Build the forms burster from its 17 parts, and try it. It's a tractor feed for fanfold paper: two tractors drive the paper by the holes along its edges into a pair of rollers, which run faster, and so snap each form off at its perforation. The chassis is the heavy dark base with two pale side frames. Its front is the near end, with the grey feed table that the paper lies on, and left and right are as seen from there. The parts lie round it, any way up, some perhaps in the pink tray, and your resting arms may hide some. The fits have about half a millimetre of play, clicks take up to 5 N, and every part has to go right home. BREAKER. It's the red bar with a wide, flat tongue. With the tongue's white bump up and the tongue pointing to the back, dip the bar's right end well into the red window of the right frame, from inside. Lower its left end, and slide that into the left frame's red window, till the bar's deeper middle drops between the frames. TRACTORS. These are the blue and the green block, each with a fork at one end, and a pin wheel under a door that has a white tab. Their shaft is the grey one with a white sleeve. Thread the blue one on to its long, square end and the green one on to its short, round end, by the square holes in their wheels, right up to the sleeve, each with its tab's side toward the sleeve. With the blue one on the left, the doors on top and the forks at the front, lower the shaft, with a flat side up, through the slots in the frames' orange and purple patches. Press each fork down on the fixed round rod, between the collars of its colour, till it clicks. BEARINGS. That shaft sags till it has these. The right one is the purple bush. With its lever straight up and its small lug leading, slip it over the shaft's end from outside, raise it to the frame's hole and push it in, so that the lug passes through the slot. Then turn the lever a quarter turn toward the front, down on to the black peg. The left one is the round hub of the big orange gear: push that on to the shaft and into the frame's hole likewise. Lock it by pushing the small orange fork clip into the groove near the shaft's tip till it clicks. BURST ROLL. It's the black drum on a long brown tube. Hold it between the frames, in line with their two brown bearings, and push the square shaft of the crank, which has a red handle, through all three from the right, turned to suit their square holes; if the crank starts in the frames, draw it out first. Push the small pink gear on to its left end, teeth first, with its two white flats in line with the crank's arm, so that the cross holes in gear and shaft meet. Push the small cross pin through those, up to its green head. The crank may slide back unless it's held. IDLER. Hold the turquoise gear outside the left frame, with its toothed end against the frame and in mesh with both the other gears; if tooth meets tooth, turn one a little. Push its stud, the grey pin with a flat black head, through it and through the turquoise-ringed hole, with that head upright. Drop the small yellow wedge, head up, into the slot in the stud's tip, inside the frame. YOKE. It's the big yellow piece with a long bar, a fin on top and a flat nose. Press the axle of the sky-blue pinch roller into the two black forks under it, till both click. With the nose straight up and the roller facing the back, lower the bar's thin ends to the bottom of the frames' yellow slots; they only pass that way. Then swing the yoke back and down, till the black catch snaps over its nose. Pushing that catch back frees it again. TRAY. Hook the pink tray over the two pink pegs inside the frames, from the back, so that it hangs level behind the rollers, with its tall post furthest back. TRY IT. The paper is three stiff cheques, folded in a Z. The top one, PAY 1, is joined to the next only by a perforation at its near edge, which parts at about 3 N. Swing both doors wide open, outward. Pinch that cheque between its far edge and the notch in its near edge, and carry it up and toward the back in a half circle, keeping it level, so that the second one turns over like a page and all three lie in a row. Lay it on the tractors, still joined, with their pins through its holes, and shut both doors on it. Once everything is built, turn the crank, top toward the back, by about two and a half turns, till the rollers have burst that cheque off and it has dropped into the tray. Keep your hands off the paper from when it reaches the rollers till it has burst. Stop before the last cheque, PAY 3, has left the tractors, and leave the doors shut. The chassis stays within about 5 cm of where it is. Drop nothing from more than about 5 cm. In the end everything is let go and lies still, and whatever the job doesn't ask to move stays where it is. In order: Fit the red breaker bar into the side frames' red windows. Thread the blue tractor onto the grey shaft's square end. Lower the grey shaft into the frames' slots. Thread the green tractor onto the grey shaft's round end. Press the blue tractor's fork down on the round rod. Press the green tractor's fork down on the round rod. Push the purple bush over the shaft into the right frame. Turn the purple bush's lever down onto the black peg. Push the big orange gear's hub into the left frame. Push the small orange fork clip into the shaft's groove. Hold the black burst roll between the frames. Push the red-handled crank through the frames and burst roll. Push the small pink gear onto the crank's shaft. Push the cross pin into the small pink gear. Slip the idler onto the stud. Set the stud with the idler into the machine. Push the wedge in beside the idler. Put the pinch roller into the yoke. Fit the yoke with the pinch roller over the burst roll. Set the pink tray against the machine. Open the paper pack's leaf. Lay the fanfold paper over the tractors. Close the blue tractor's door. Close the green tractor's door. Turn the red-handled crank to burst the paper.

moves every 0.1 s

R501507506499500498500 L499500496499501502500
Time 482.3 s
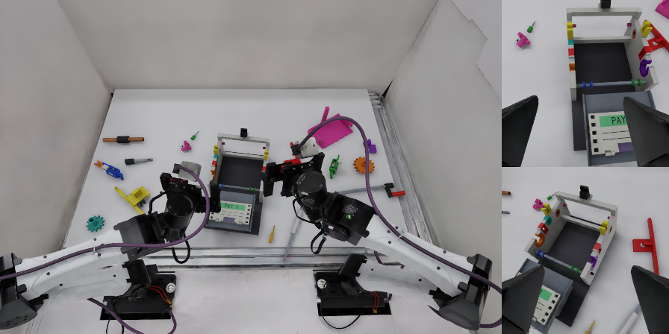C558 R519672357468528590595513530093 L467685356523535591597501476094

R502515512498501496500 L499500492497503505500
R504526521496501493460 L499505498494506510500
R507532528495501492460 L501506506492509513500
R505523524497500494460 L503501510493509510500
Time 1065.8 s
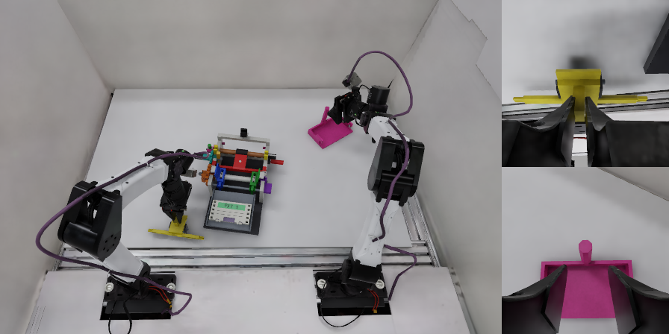C558 R575707442454542579586498551043 L442729342499599486598498478012

L501511507503500500490
L501512508504500501490
L501513508504501501490
L501514509504501501490
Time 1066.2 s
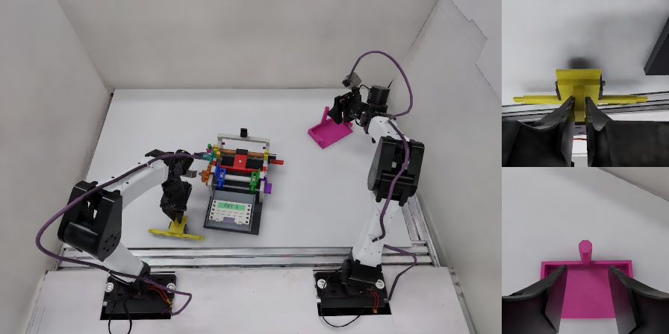C558 R575707442454542579586498551043 L442730342499599486598498478012

L501513509504500500490
L501512508503500500490
L501512508503501500490
L501511508503501500490
L501511509503501500490
L501511509503501500490
L501511509503501501490
L501511509504501501490
R497504503 L501507508503501501490
R494508507 L501503506
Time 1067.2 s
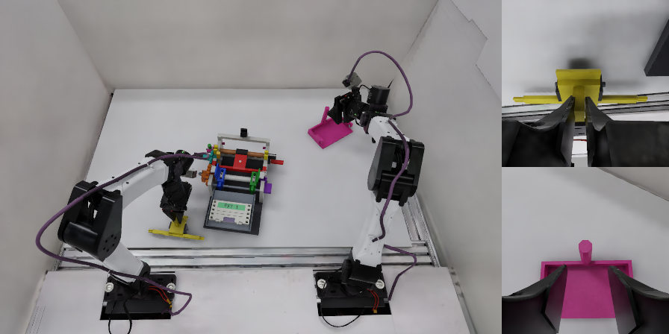C558 R575707442454542579586498551043 L442730342499599486598498478012

R493511510 L501499505
R491515512 L501495504502501500490
R491516513 L501491504
R492513514 L501488503501500500490
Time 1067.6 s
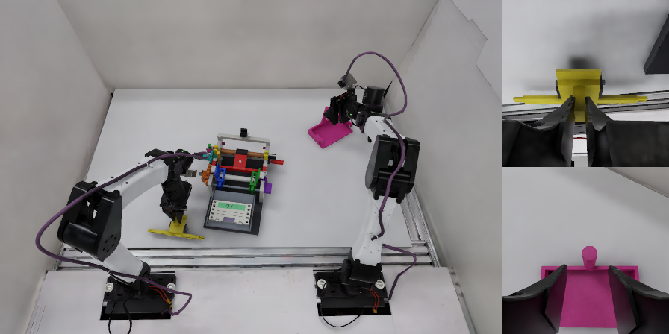C558 R573711445453543577585499552043 L442729342499599486598498478012

R496507512 L501490503
R498504512502502501500 L501488503
R498504511502502501500 L501485502
R498505512 L501483502
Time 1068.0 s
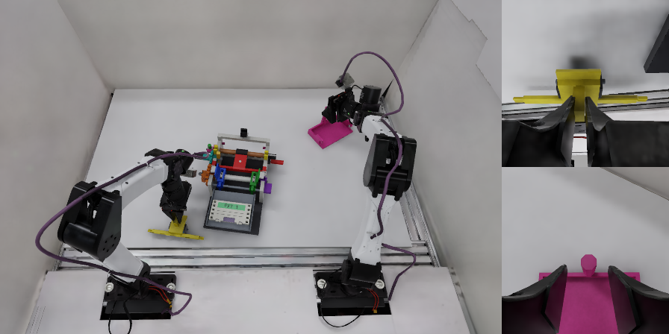C558 R572712447453542578585499552043 L442729342498599485598498479012

R497506509 L501481502
R498505507 L501479502502501499490
R499503505 L501478502
R500502505 L501480502
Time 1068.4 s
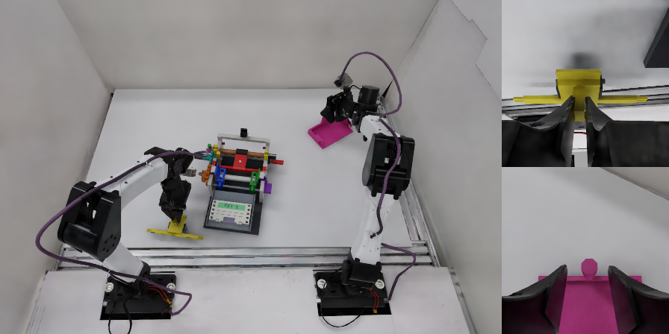C558 R571713448453542578585499552043 L442727341498599484598499479012

R501502505 L502482502
R501502505 L502484502503501499490
R500502504 L502485503503501499490
R500501503 L502485504503501499490
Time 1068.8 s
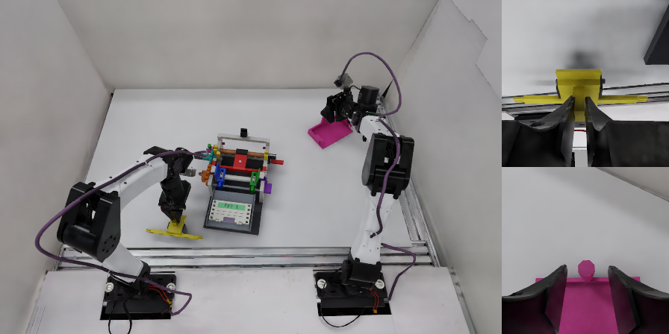C558 R571713449454542578586499551043 L442726341498599484598499479012

L502485504503501499490
L502487504503501499490
L501492501
L499498499
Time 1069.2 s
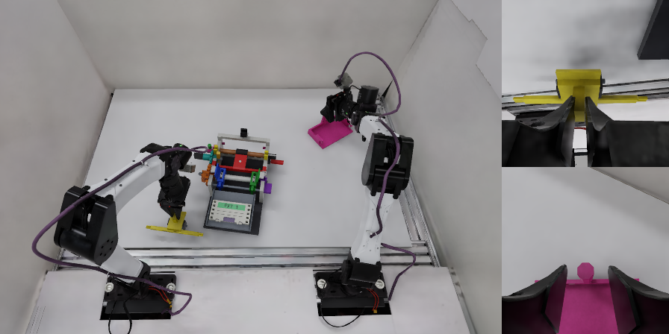C558 R571713449454541579586498551043 L442722342499599487598498479012

hold
hold
hold
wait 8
R500501499500500500460 L498493502
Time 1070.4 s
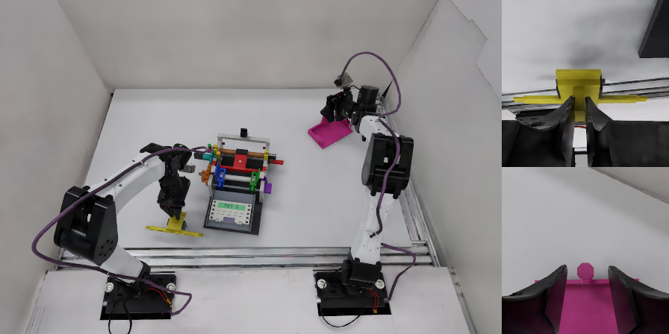C558 R571713449454541579586498551043 L442722342499599486598498479012

R500501499500500500460 L496484503
R500501499500500500470 L493470503
R500501499500500500486 L490458502
R500501499500500500486 L490465498
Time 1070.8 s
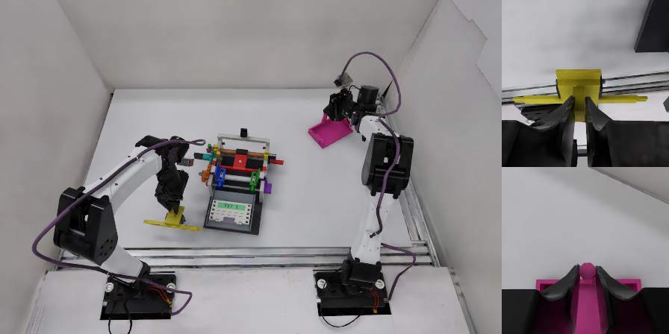C558 R571713449454541579586498551015 L442715345500599488598498478012

R500501499500500500486 L490462494501500499490
L491459492503500499490
L492451495506500498490
L493446498511500496490
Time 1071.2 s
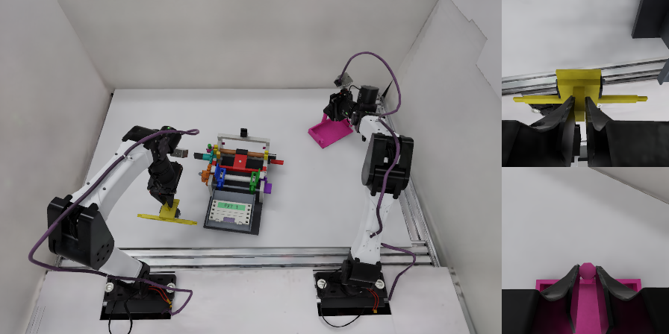C558 R571713449454541579586498551015 L440704346502600493598497478012

L494446497512500495490
L494450495513500495490
L497451498516500495490
L500452502519501494490
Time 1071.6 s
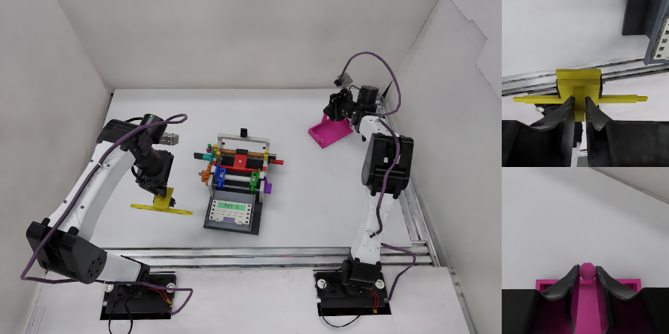C558 R571713449454541579586498551015 L439689347507599508597495478012

L504459513523502496490
L508466524525503497490
L513477536526504499490
L518481549528505500490
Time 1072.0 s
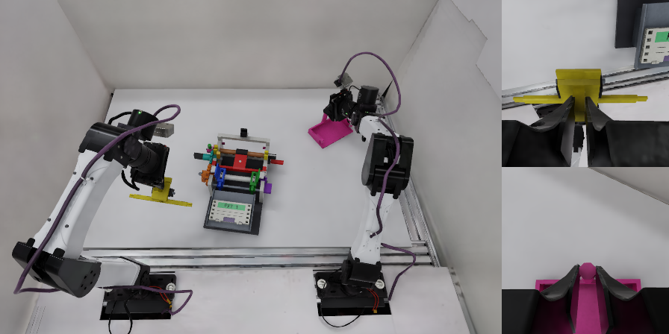C558 R571713449454541579586498551015 L440681351510596526597497474012

L516484545525504500490
L518485548525503500490
L521488550525502500490
L521490547524502500490
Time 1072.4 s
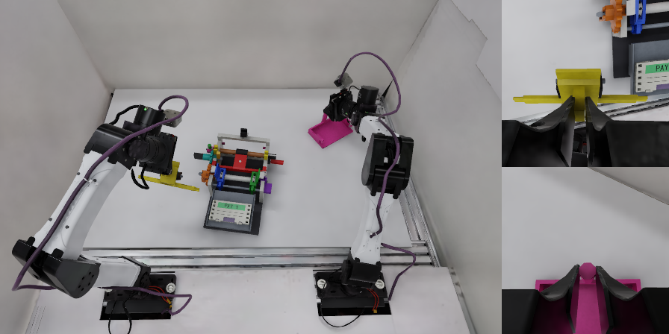C558 R571713449454541579586498551015 L445677362511589543595503470012

L525493549524501500490
L527493551525501500490
L526492549524500499490
L531492551525500498490
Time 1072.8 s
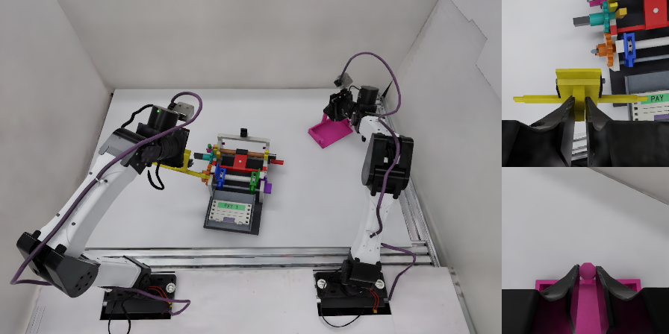C558 R571713449454541579586498551015 L452677372511581557594510468012

L533491551526499498490
L533490548525499497490
L537489546526499496490
L538488546528498495490
